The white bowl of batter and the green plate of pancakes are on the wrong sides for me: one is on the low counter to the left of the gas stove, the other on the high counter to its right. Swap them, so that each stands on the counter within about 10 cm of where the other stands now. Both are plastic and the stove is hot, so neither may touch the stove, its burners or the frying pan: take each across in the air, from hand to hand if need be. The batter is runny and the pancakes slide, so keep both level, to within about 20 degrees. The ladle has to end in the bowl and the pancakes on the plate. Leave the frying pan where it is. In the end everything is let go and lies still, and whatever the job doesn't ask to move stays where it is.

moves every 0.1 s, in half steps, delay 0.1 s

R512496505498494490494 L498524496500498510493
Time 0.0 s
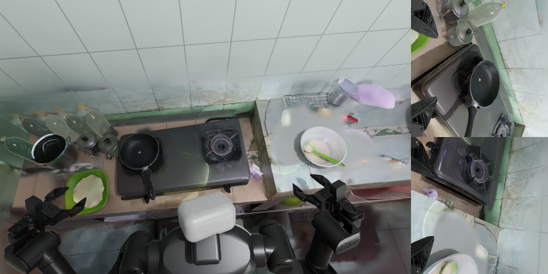C566 R609754315464559572590501544093e604764218 L364754298535559573590502456092e397751199

R522492509495488482494 L494548492501498522493
R537494514493482472487 L495582484500496534483
R547498516490478466489e565430485 L493600480500494542486e579524440
R555504520486474459484e571414481 L497618474498494546478e597522436
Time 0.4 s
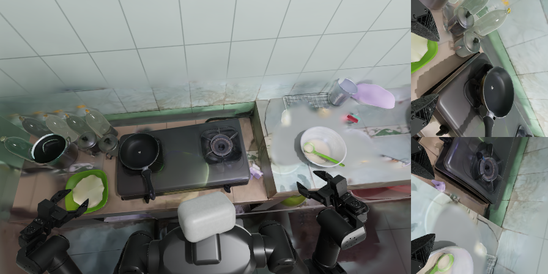C566 R614752317466566567584489553084e611758218 L361765297520564574589521458081e406755194

R565510519484472453488 L497630470498494550484
R567518523486470453484 L501634472500494550478
R567524523486470453488 L503634472498494548485
R565528523484472453484e542420498 L501634472498492548479e576482455
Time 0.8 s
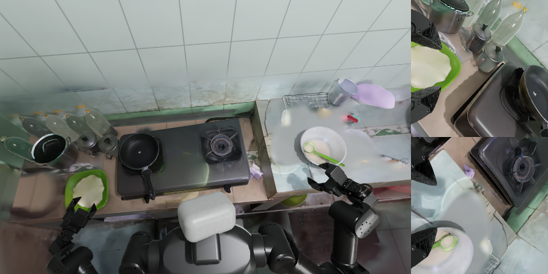C566 R627754322479581555563469571066e623743217 L358789292490566575576554463057e425758184

R563530523484472453488e540418500 L501636474500494548485e556474459
R559530517484474457484 L507634470496496544478
R557530515486476463489 L507628472498494542485
R545526514491480468493 L505606480500494536490e512500497
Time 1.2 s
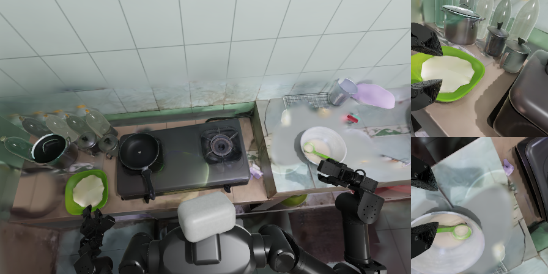C566 R639759327497589545535459584049e629731219 L355813287462556574552579467034e437757178

R539524512491484472500 L507594486499496528500e490498498
R529518511493486478500e510468508 L506570490497500522500
R522514509493488484500e510472506 L506556492499498516500
R512510501496494492500 L500526498500498510500e486500503
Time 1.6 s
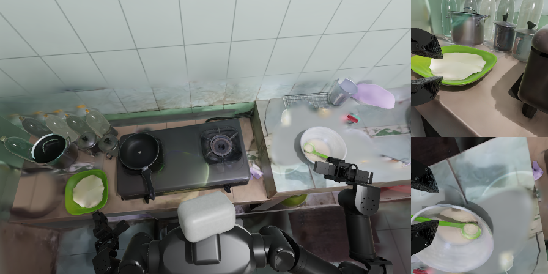C566 R646763330509591541518459589045e632725221 L355829284449547572535588468028e438758179

R504504500 L504512500e484492497
L502502502
hold
hold
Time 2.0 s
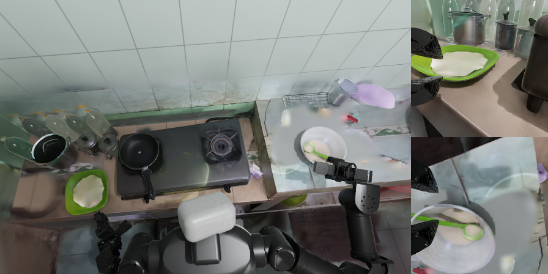C566 R647763330510591540515459590045e632724221 L355831283448545572533589468028e437758179

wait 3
R506518508500500498500 L494518506
R513536513 L487536513
R513556519500500498500 L481550527e443512529
R515562523 L476552535500502498500e431512535
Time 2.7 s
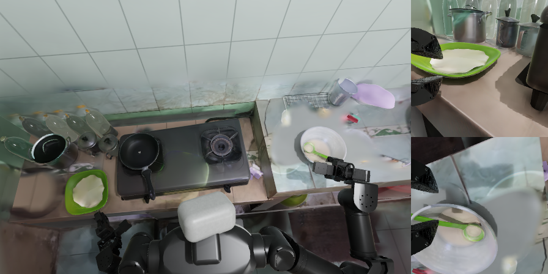C566 R649768332511591541515458590045e632724222 L353836285447545572533589469028e434760182

R509560520 L478542539
R507550518 L478528539
R505538514 L482514537
R505530512 L485508531e471506523
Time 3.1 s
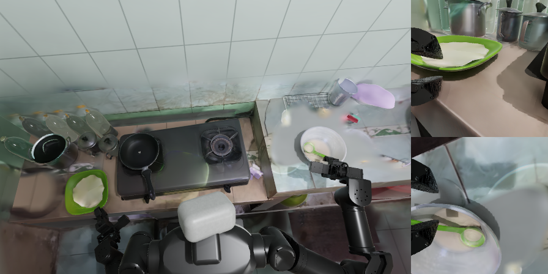C566 R651778336511591541515458589045e633724224 L348843291448546572534588468028e425762188

R502522510 L489504523e475500515
R500516508 L491504516
R500508504500500498460 L496502508500502500473
R500502502500502498460 L498500504500502500473
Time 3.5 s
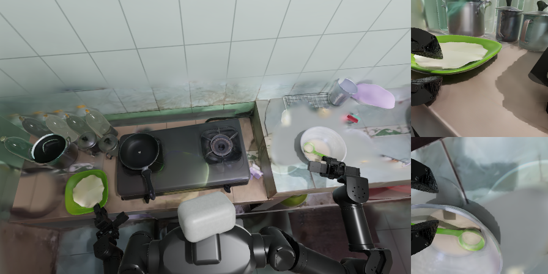C566 R652782338512591540515458590040e634723226 L346844295448546572534588468024e421763191

R498500502500500500464 L500500504500500500481
R498500500500500500483
hold
hold
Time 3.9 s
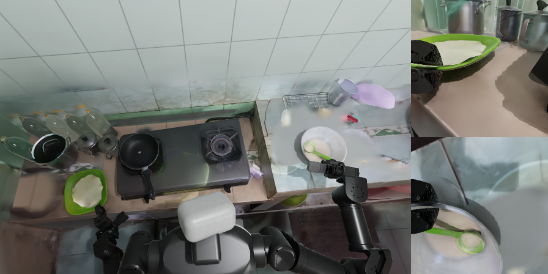C566 R652783337512591540515458590003e634723226 L346844295449546572533588467003e420763192

hold
R502480502 L502480502
R502462502 L502462500
R500438506 L498440500
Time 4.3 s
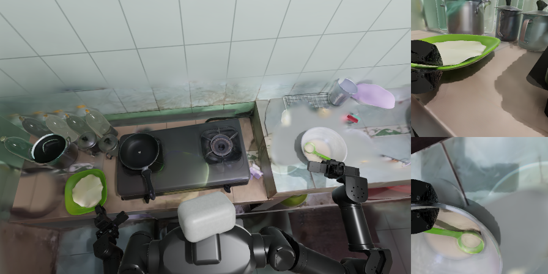C566 R651783337512591539515459590003e634723226 L346844295449547572534588467003e421763191

R500426510 L494430500
R501446512 L496450502
R501474512 L496478502e492488492
R498492506 L498496500e492494498
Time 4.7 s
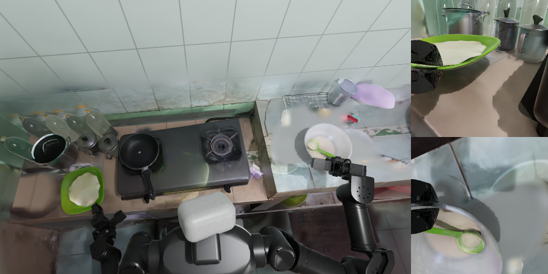C566 R652772337512591539515459590003e634722226 L346834295449547572534588467003e421759186

R498492506 L498494502
R498492506 L498494504
R498492506 L498492504
R500494504 L498494504
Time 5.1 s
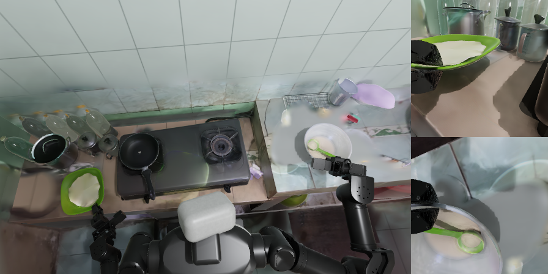C566 R652772337512591540515459590003e634722226 L346834295448547572534588467003e421759186

R500496502 L498496502
R500496502
hold
hold
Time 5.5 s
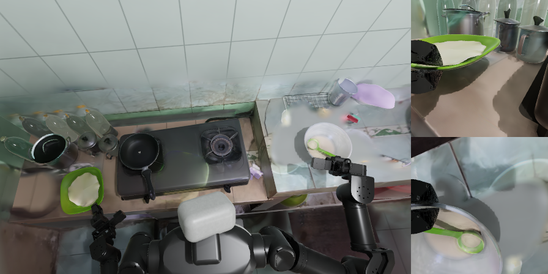C566 R652772338512591540515458590003e634722226 L346833295448546572534588467003e420759186

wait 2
R518500497500504500497 L504490502
R534498494500506500497 L506478504500502500498
R558496491500512502497 L510464506500504500498
R570496489500516502497 L512458505500506500498
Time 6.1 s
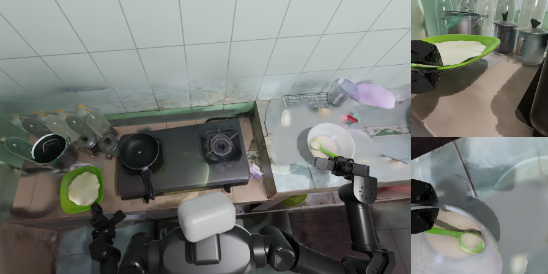C566 R656771337513591540518458589003e634722227 L347830296449546573533588467003e420758185

R589494486500522500497 L516446507502506500498
R601494483500522500497 L518438509502506500498
R617492481500526500497 L525424511500508500498e491460472
R625492478500528502497 L527416511500510500498e489454470
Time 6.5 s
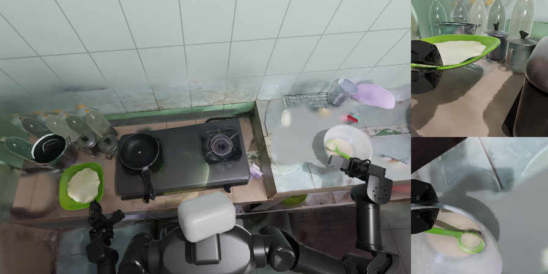C566 R674770334518591538531458586003e635721229 L350819298453546575531589466003e420753181

R617496481500526502497 L533406515500514502498
R609498483500526500497 L539402516500514502498
R585518486500520500497 L545400518500516500498
R568534489500514500497 L549402518502516500498
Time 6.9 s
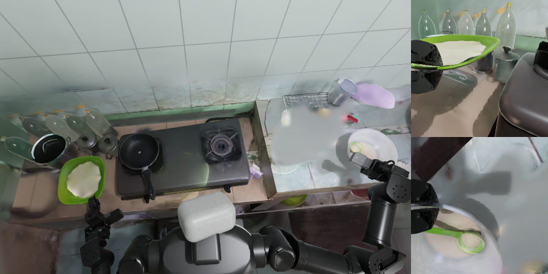C566 R697769331525591534546458578003e636718235 L357801301460546579527589462003e419744175

R544546488498510502497 L551404516502516502498
R530544491498508500497 L555406516500518502498
R516536495 L561410515500520500498e493452480
R510530496 L563412517500520502498e493454484
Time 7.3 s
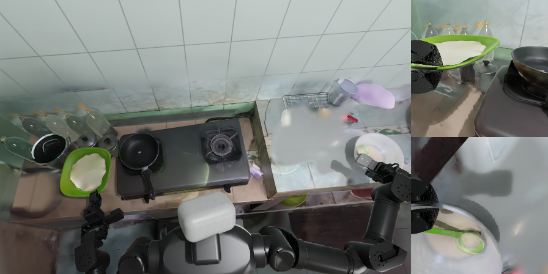C566 R706777329527591533551458575003e637717239 L368782305470545584522589460003e419736171

R506522498498502502497 L569418519500522502498
R504518498 L575420521500524502498
R502510500 L579428520500526502498
R500506498 L581432520500526502498
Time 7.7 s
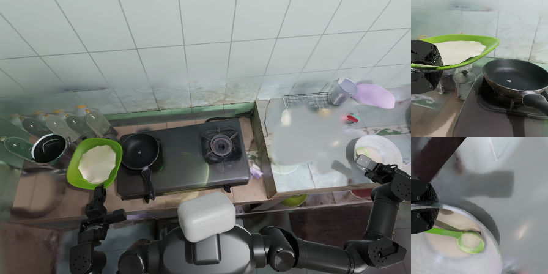C566 R707780329526591532552458575003e637716240 L383766309484545588515589457003e417729169

R500504498500500500533 L587438522500528502498
R500502498500500500533 L591444524502528502498
R498506494498500500528 L597454526502530502498
R498510492496500500511 L599460526500530502498
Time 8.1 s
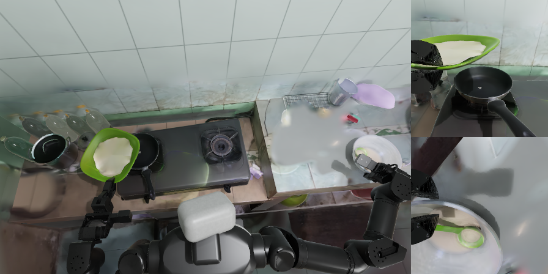C566 R707780330527590533551457574029e637716240 L401755313501545589505589455003e414726170

R493488484 L601466528500530502498
R487464477 L603470529500530500498e452522538
R479428475 L603478529500532500498e444524549
R471408471 L606478531502532500498
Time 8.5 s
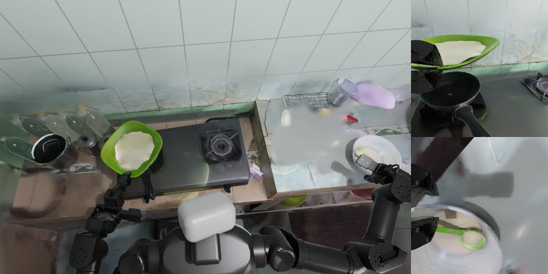C566 R705775326527591531552459575035e636718237 L421749319519546587494589455003e404727176

R433418485510488502500 L607486531500532500498
R400440500514476501500 L609490531500532500498
R378462507516470503500 L607492531500530500498
R371468518518466503500 L608490533500530500498
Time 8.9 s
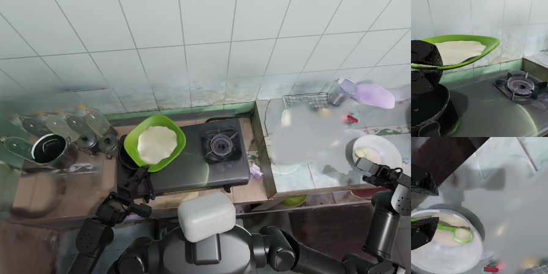C566 R690761324522589539544455578035e634722226 L442746325537545581484589458003e390728192

R369474516518466503500 L604490531500530500498
R368474514518466501500 L596492532500528502498e443474623
R369474516518466501500e475544469 L579494530500524502498e457466616
R369474516516466503500e475542479 L573494529500522500498
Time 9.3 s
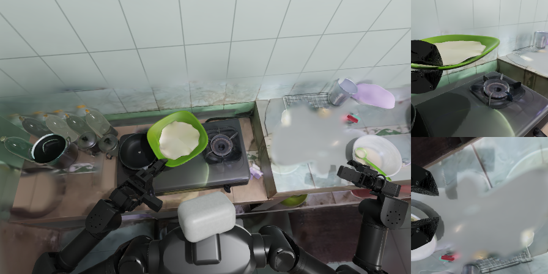C566 R663756327509584554526446580035e629729217 L462744331553545572475589462003e377723214

R367476516516466505500 L561496527500518500498
R367476516516466503500 L553498526500514502498
R368478514518466503500 L543498520498512502498
R366476514518466503500 L537498516498510502498
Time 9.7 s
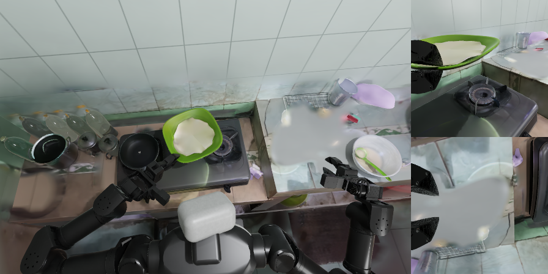C566 R637750331492577564508437577035e625736213 L474743336561545565471589466003e373713233

R368478514516468503500 L525498515500506502498
R367478516516466503500 L517498513500504500498
R366478514516466503500 L506500510
R366478512516466503500 L500500506
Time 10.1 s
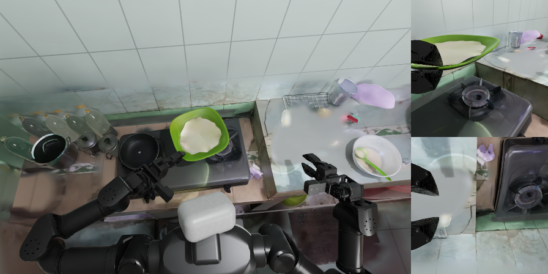C566 R610746334475568569492428569035e623739213 L480742338564546562469589467003e373708241

R364478512516464503500
R364478514516464503500 L496500502
R366478514516466503500e514506539 L496500502
R364478512516466503500e516502547 L496500502
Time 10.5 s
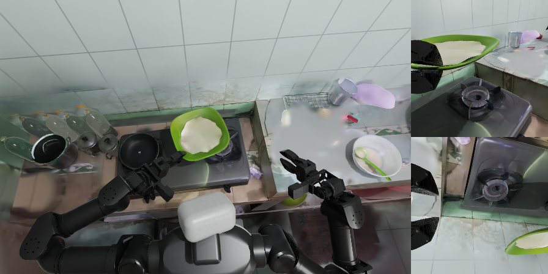C566 R584741337456559568479420556035e625740218 L480742339564546561468589467003e373707242

R362476512516464503500 L496500502
R364478510516464501500 L496500502
R372482510516466501500
R380484507514468501500
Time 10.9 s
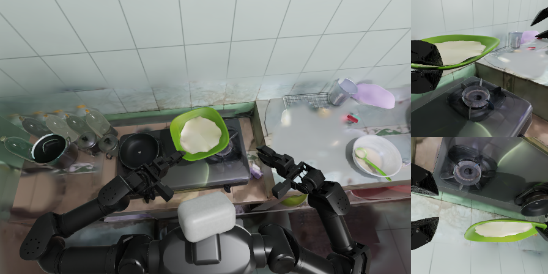C566 R557735340439549562470413539035e629737229 L480742339564546562469589467003e373708242

R400486506510474502500
R416490506508478500500
R438494505506484500500
R454496504506488500500
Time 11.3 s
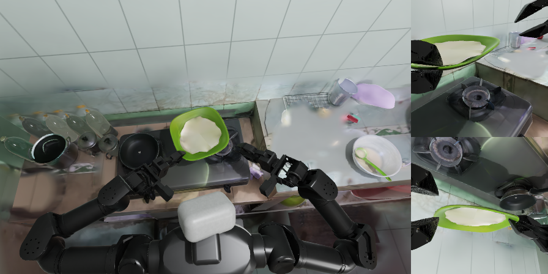C566 R537732341428543554465410526035e634728241 L480742339564546562469589467003e373708242

R478500503502494500500
R494502500
hold
hold
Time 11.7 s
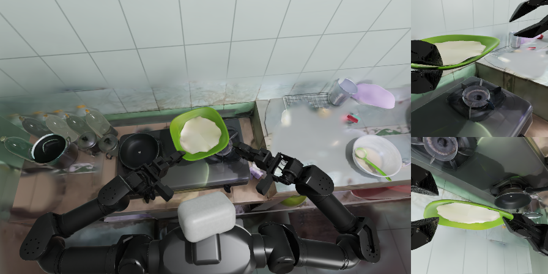C566 R533731342426542552465409523035e635724245 L480742339564546562469589467003e373708242

hold
R486518509500500498500
R473534517500502496500
R461544522500502494500
R453546522
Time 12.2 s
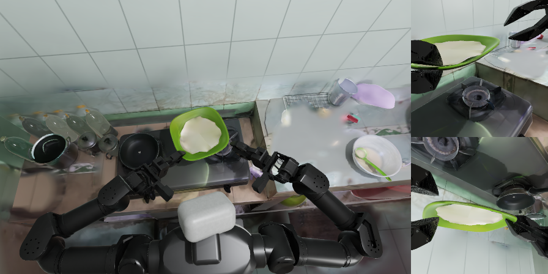C566 R530735345428543554464410523035e636719249 L480742339564546562469589467003e373708242

R459540518
R467532516
R479522513
R484518509
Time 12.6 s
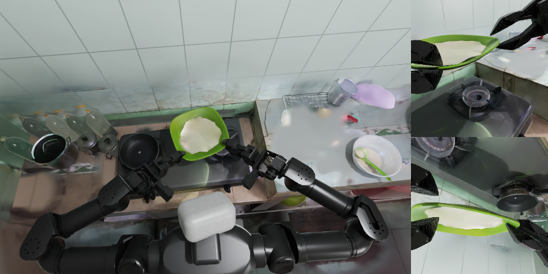C566 R522740350428543554463410523035e636706258 L480742339564546562469589467003e373708242

R492512504498500498464
R498508500498500498464
R500504498500500500473
R500504498500500500493
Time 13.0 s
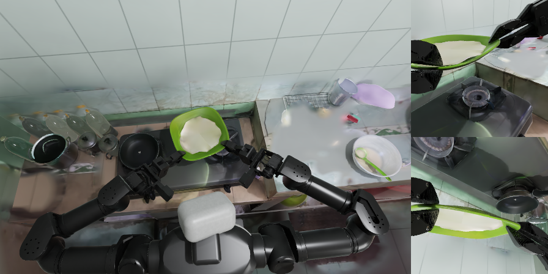C566 R521742350428544553462410523006e635702262 L480742339564546562469589467003e373708242

R502504500500500500495
R502504500498500500495
R502504500498500500495
hold
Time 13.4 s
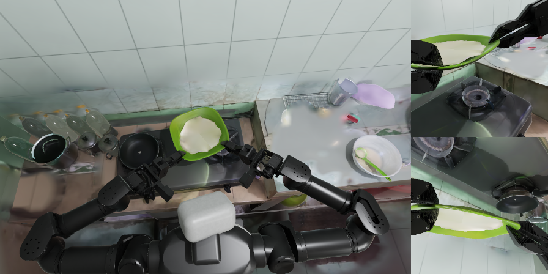C566 R521742350428544553462410523005e635702261 L480742339564546561469589466003e373708242

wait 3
L500498500500500500538
L500498500500500500538
L500500500500500502531
R496492500 L500504500500500502512
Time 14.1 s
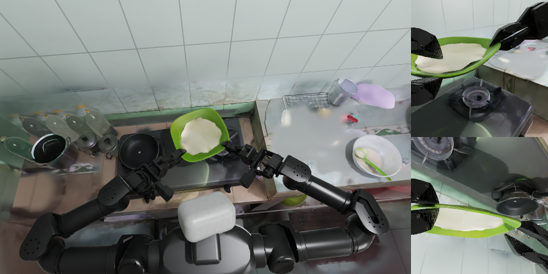C566 R521743350428546553462411525004e635702261 L480742339564545562469589467033e373708242

R496492500 L502504498
R496494500 L502506496
R498494500 L502504496
R498496500 L502504496
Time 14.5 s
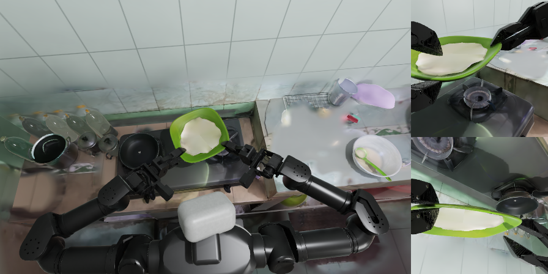C566 R521743350428545553462411524004e635702262 L479742339564545562468589467040e373708241

L485490483
L467478467
R514502497502504500496 L452460464498498500500
R530506497 L448454462496498504500
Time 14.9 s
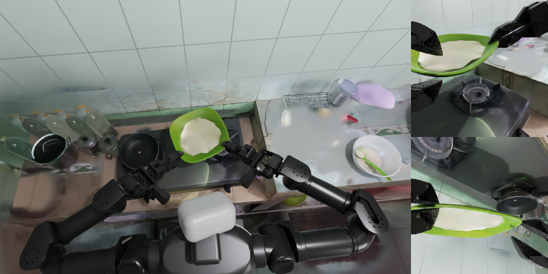C566 R521743350428545553462411524004e635704260 L476740334564548560467588465040e372711236

R548512494500508502496 L472458491487498517500
R562514495498512502496 L495468518477498527500
R578518493498516502496 L510472534472500537500
R588522488500516502497 L512472538468500541500
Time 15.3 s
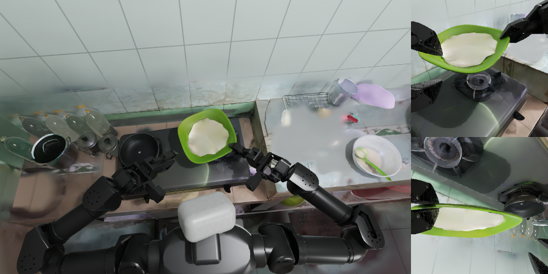C566 R532745349432545557463411526004e636719249 L471735332555565552456576452040e373706239

R608528487500520502497 L512470538472500539500
R622532487498522502497 L512472536473498533500
R630536488498524502497 L509480528479498525505
R632536486498526500497 L509484524485498521505
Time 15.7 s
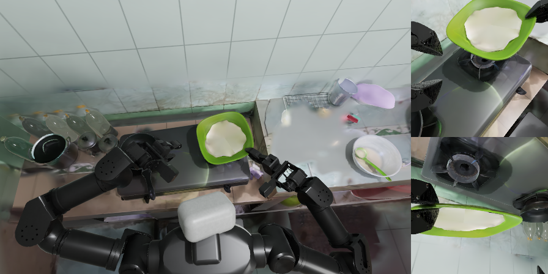C566 R553750346439544566467410530004e630736228 L473732338536586536440550438040e381683260

R632540486498526500497 L505490512492500510500
R629540484498524500497 L504494506
R630540486498524500497
R630540486498524500497
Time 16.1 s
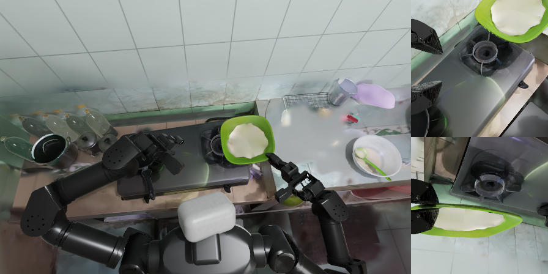C566 R578757343451545574472411535004e622741213 L474730340530590531437543435044e387676266

R630540486498524502497
R630542486498524502497
R630544486498524500497
R628544486498522500497
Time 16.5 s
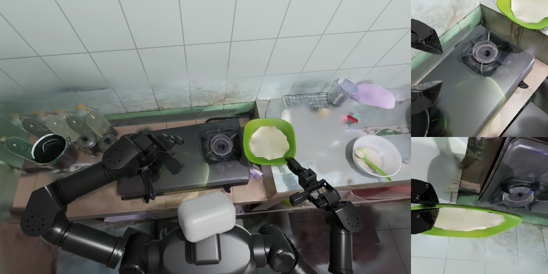C566 R604765341463545581478411539004e618742207 L474730340530590531437543435044e387676266

R628544488498522500497
R628546488498524500497
R620544491500522502497
R614542493500520502497
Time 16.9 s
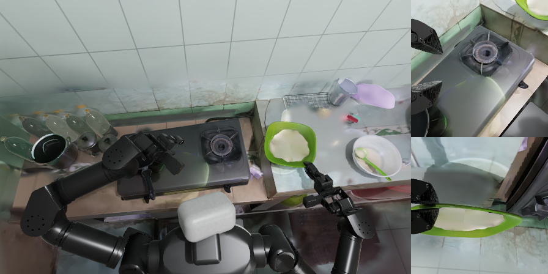C566 R629774338476546586484411543004e618742207 L474730340530590531437543435044e387676266

R602540495498518500497
R588536496500516500497
R566538497500512500497
R554542498500510502497
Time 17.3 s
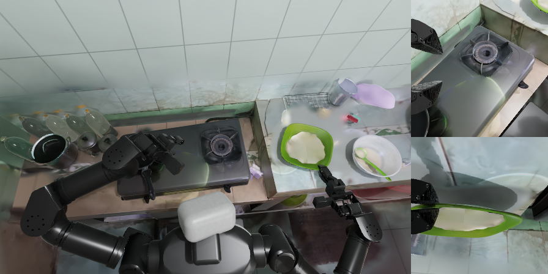C566 R649782337487546588490411545004e619743210 L474730340530590531437543435044e387676266

R532540501
R520536501500504500497
R506530502
R502524502
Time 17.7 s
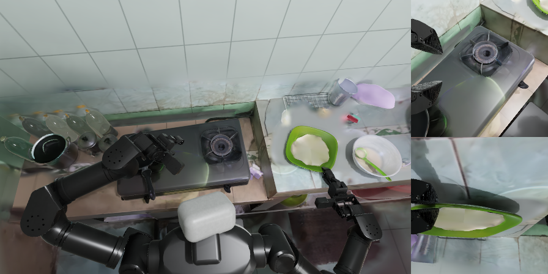C566 R656789337491546588491411545004e620744212 L474730340530590531437543435044e387676266

R500518500
R498514500
R496510500
R496508500
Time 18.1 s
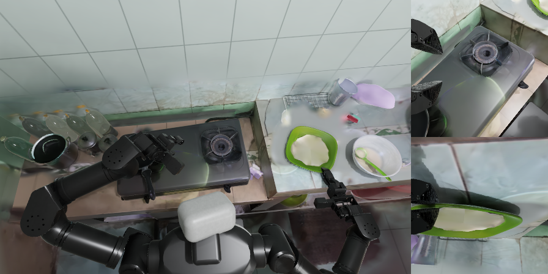C566 R657792337491545589492411545004e620745213 L474730340530590531437543435044e387676266

R496506500
R498506500
R498504498
R498504498
R498504498
R498504498
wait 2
R498502500498500500518
R498502500498500500518
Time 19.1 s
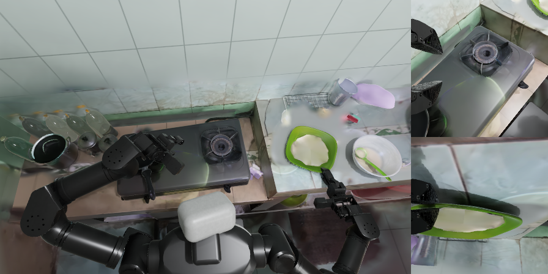C566 R657792337491546589492411545005e620745213 L474730340530590531437543435044e387676266

R500500500500500500515
R502500498500500500506
hold
hold
